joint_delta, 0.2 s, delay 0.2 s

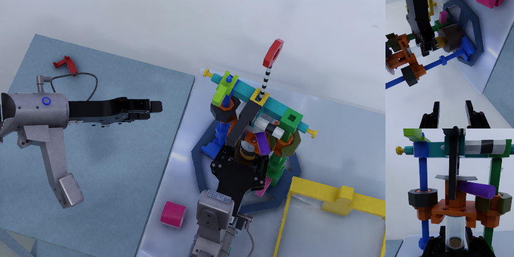R joints 10 5 -55 -86 2 -2 -61, 494 -8 118, 99 -9 11, -9 -100 2, 32. L joints -39 65 51 -93 47 -38 -2, 494 165 134, 46 -78 -42, 2 48 -87, 43. Camera 104 -29 1031, 39 12 -91, 29 -96 0

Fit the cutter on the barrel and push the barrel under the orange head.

R505501503504505498505468 L500500500500500500500501
